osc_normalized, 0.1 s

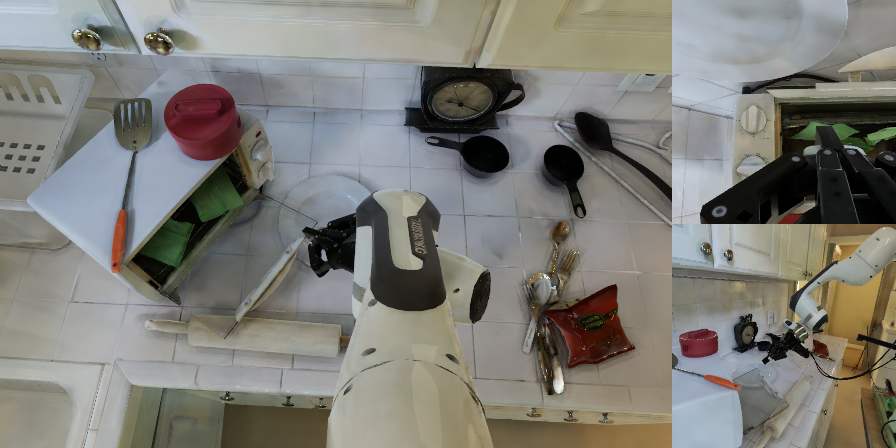R 587 39 125, 55 62 -56, -74 67 2, 0. Camera 261 16 887, 41 -3 -91, -8 -100 -1

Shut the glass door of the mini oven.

[-0.001, -0.037, -0.080, 0.002, -0.002, 0.007, 1.00]
